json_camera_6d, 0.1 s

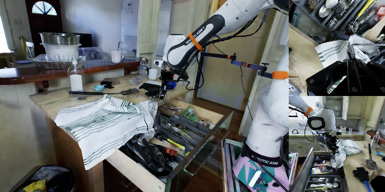R 101 7 938, -14 87 47, -10 46 -88, 1. Camera 442, 6 -93 -37
{"arm": {"position": [0.101, 0.007, 0.938], "rotation": [0.985, 0.172, -0.020, -0.099, 0.462, -0.882], "gripper": 0.001}}

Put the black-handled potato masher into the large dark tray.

{"arm": {"position": [0.144, 0.039, 0.927], "rotation": [0.987, 0.158, 0.028, -0.048, 0.455, -0.889], "gripper": 0.000}}
